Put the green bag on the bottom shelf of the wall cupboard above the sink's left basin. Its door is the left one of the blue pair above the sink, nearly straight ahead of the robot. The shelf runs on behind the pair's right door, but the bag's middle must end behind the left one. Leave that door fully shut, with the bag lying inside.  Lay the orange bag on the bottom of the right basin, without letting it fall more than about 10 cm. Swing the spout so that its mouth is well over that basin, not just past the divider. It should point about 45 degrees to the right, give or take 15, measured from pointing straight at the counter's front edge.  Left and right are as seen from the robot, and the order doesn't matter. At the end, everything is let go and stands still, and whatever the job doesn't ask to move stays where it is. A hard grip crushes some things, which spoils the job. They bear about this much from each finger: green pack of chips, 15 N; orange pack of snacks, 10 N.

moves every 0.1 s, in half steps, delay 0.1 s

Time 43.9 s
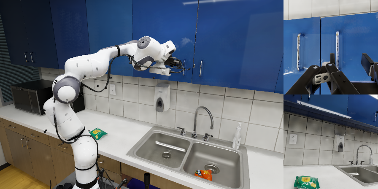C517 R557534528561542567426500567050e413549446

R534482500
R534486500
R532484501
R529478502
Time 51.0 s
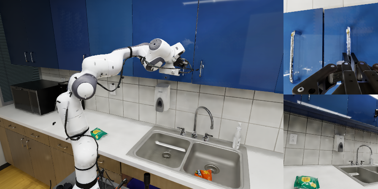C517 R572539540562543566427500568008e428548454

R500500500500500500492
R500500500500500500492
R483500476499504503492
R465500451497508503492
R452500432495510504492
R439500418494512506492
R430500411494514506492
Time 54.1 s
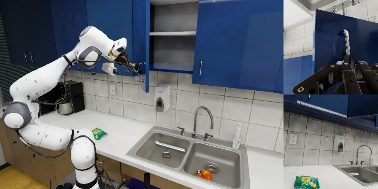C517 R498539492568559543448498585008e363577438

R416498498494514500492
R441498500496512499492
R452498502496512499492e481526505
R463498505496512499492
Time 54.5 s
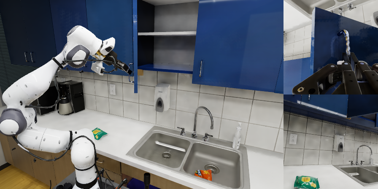C517 R485539491568560542449498586008e357584438

R468498505496512499492
R472498504496512501492
R474498505496510501492
R478498504494510502492
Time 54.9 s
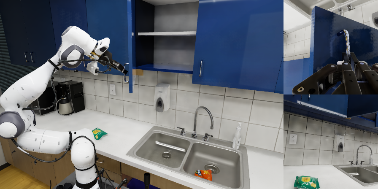C517 R479539492569560541450498586008e355587438

R481498505494510502492
R482498504494510502492
R482498504494510502492
R486498503494510502492
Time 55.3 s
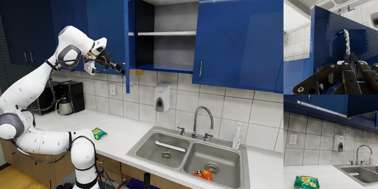C517 R476539492569560541450498587008e354589437

R491498503494510502492
R496498501494510502492
R501498502494510502492
R503498501494510502492
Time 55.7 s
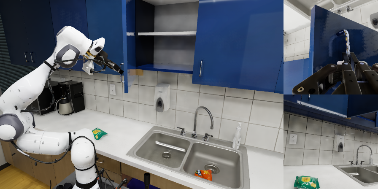C517 R474539492569560541450498587008e354590437

R503498501494510502492
R504498501496508501492
R507498502496506501492
R509498501
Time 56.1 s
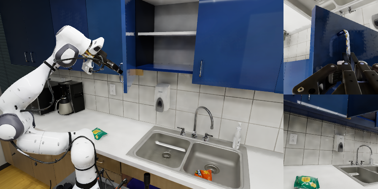C517 R473539492570561538452499588008e354590438

R511498500
R511498500
R509498501
R507498502
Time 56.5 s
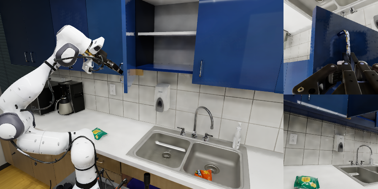C517 R474539492570561536454500589008e354590438

R503498503
hold
hold
hold
R499498503502500499540
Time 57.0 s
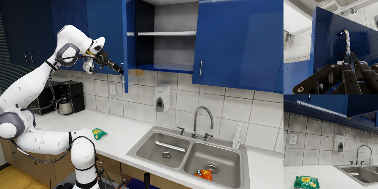C517 R474539492570562536454500589008e354589438

R499498503502500499540
R499498503502500499539
R499496498502500499531
R499494496501500497522
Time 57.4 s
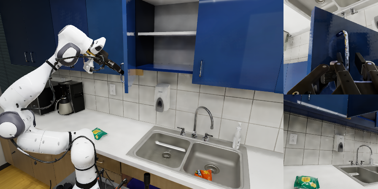C517 R475540493570562536454500589033e354589439

R496492495503500497513
R497494497
R499494496
R499496496
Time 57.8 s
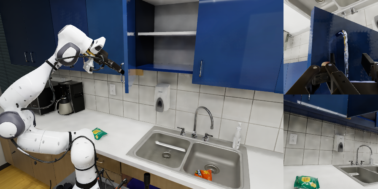C517 R474539493570562536454500589050e354589439

R499498496
hold
hold
hold
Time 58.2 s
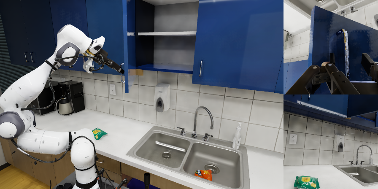C517 R474538492571561536455500589050e354589439

R502504499
R502506499
R502506499
R502504499
hold
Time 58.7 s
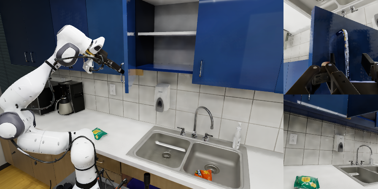C517 R474539492571561536455499589050e354589439

hold
R474490488496498501500
R448478474497500503500
R425470463495500504500
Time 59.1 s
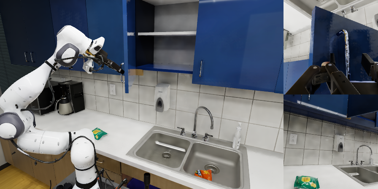C517 R474539492571561536454500589050e354590439

R435472466495502504500
R429490462489506510500
R428508458485510516500
R420520450480516520500
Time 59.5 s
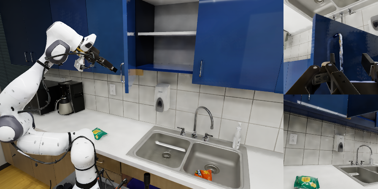C517 R463536488569562537453500588050e352593438

R439514454483516517500
R435516455483520517500
R429520457481522518500
R418524455480524520500e503494503
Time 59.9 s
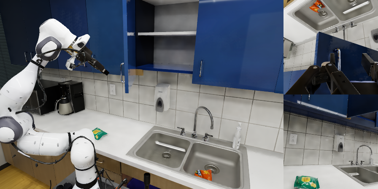C517 R453540483565570530456503590050e352594439

R436516464482520515500e504492501
R434522477482520515500
R432532488483520517500
R422542496480524520500
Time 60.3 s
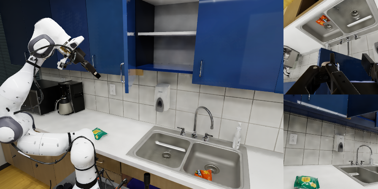C517 R443544481561577521460507591050e351595440

R440530494484522514500
R444532503486514516500
R443536514492506520500
R437546525495500527500
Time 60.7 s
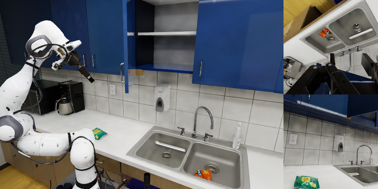C517 R434551483555582512463511592050e350596442

R449534523499500522500
R450536533499498522500e509488478
R447540542500496523500e510488475
R442550553501494527500
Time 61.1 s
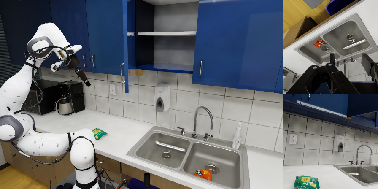C517 R427557488547588513459508591050e350596442

R453542540499496522500
R458544543499496522500
R456548548499496522500
R451554558499494526500
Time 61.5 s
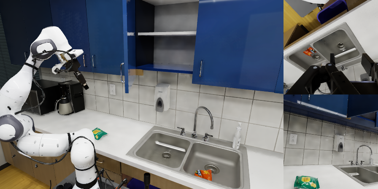C517 R421563496537591516454504589050e350597441

R460544542499498520500
R460546542499498520500e508492476
R457548545499498520500e508492474
R449556554498496524500
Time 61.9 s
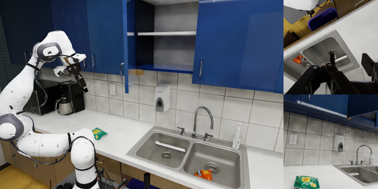C517 R417570504528594518450499587050e350597442

R457544541498496518500
R459544545498496518500
R458546549499496520500
R453552559499496522500
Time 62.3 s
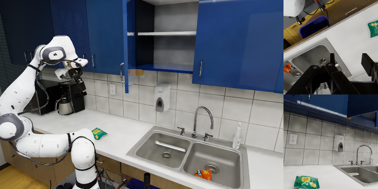C517 R411577513519596519446494584050e350597441

R463542545498498518500
R464542547497498516500e509486478
R461544550498496518500e511484477
R453550559499494520500
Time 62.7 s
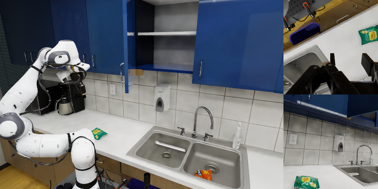C517 R407584521510598520443489582050e349598442

R461540546498496518500
R462542548496496518500
R459544553497496520500
R454550561495494523500
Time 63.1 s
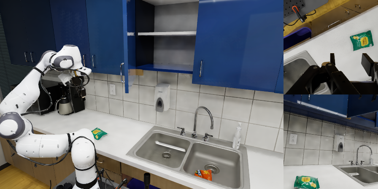C517 R402591529502598521441484579050e349598442

R461540546496496518500
R464544547495496521500e518466485
R463546551495494523500e518464485
R460556559496492525500
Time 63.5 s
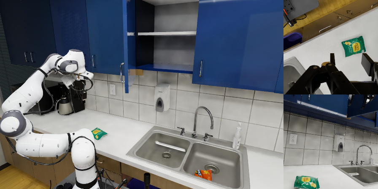C517 R399598538493597522439479576050e349597443

R465544544495494521500
R469550545495494521500
R471552549495492523500
R472562557494488525500
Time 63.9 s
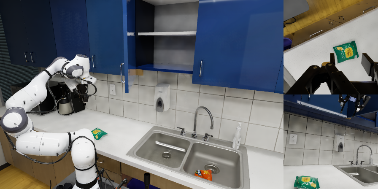C517 R396606547483596522439472574050e350595445

R475550543494490519500
R484554544498490518500
R488556549504492518500e520464501
R492566556509492518500e518468502
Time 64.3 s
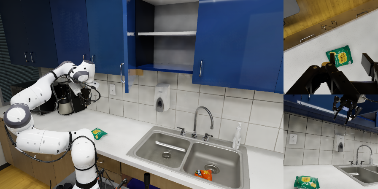C517 R395614554474594523439466571050e352592447

R490554542505492515500
R493558539507492514505
R496560542510492516505
R501570551514494516500
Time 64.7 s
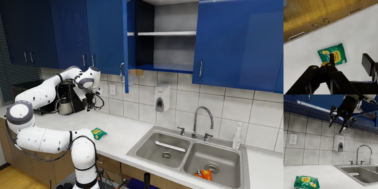C517 R397622562467590528439457567054e353590448

R496560537509494514500
R505562537509494514500
R508562540509494514500
R514570546512492515500
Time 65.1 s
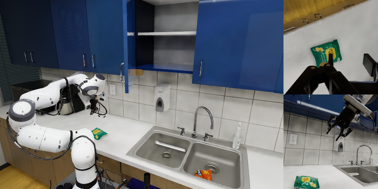C517 R400631569462585536441448562055e353588451

R507558536507492514500e527458527
R509558537507492514505e533452533
R510558539510492516505
R512566545513492519500
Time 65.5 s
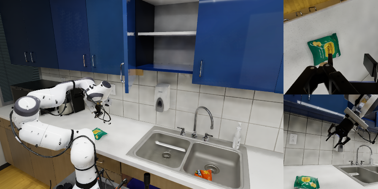C517 R406640574458581542443441557059e355586456

R504556535508492516500
R505558537508490516500
R504558541511490517500
R509566548515490518500
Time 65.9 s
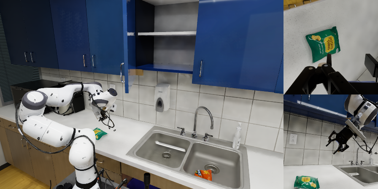C517 R413649580454575547446434552060e359581464

R499552539510490516500
R500554540511490517505e571446562
R499554545513490519505e579446567
R499560556516488520500
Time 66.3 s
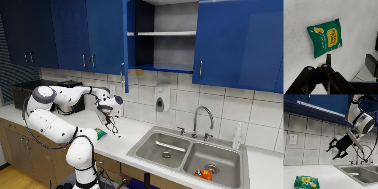C517 R419658584450569552448428546064e366577474

R490544548513488519500
R484546550511486519500
R477548553512486521500
R468558554513484523500
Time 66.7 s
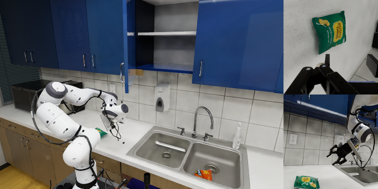C517 R425669588446563556452422540065e375574486

R464544547509486520500
R457538539507484519500
R446528534504484518500
R439524531504484518500
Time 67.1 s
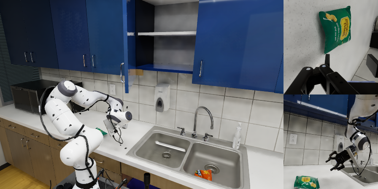C517 R427679592442557558455418536065e383575496

R439522526502484516500
R443518525501486515500
R447514523500486513500
R449512523500486511500
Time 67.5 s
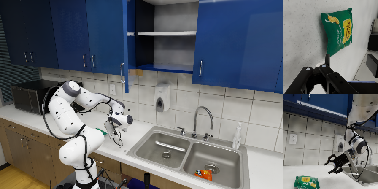C517 R425683594438554557458416534065e386577501

R450512520499486509500
R450512520499486509500
R451514518499486509500
R451510518499488509500
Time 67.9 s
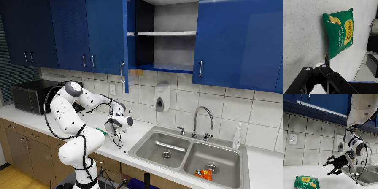C517 R424686595436552557459415533065e387578503

R455504516499488509500
R455500516498488507500
R455496516498488507500
R453494517500488506500
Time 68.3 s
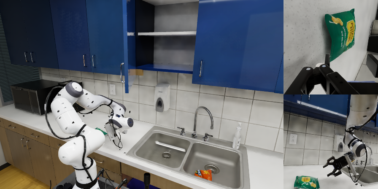C517 R424687595436552556460414533065e388579505

R452494515498488507500
R462498512498490505500
R476500509497494503500
R489502504
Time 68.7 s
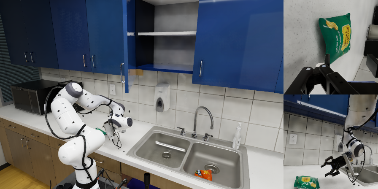C517 R419687597432550554460413530065e387580505

hold
hold
R501498497
R501496497
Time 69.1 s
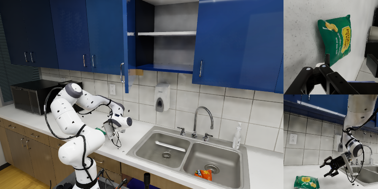C517 R418687597431550553460414531065e386581506

R501496497
R501496497
R501496497
R501496497
R501496497
R501496497
R501496497
R499498496
R499498496
R497498497
R497498497
R497498497
R497498497
R497504497
R497510497
R497514497500496500500
R495518498
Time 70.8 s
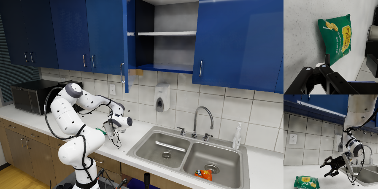C517 R419687597432550553461414531065e386581506

R495524498
R497526499
R500530500502494499500
R504532501502494499500
